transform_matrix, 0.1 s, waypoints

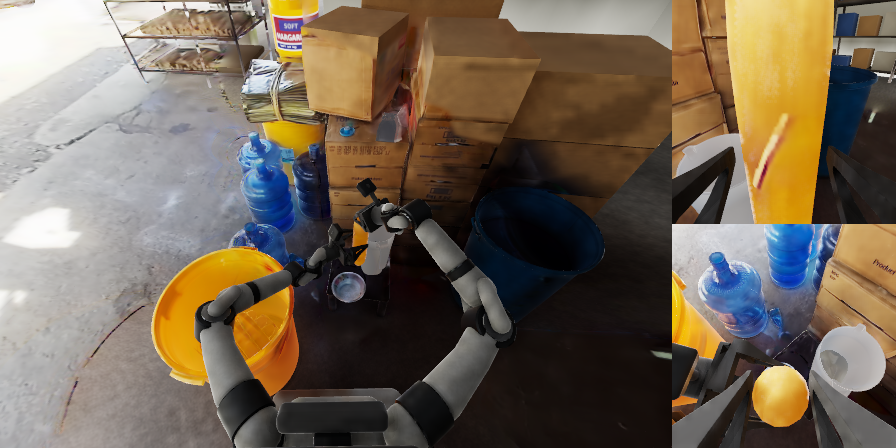R 550 -97 732, 59 47 -65, 63 -78 0, 45. L 545 -95 623, 45 -89 0, -89 -45 0, 71. Camera -94 -10 1414, 67 -1 -74, -3 -100 -1
right matrix: 0.506 0.626 0.594 0.550 0.408 -0.780 0.474 -0.097 0.760 0.002 -0.650 0.732; gripper: 0.045
left matrix: 0.002 -0.891 0.454 0.545 0.004 -0.454 -0.891 -0.095 1.000 0.004 0.003 0.623; gripper: 0.071

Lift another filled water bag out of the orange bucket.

right matrix: 0.506 0.626 0.594 0.550 0.408 -0.780 0.474 -0.097 0.760 0.002 -0.650 0.733; gripper: 0.000
left matrix: 0.006 -0.889 0.457 0.525 -0.004 -0.457 -0.889 -0.055 1.000 0.004 -0.007 0.621
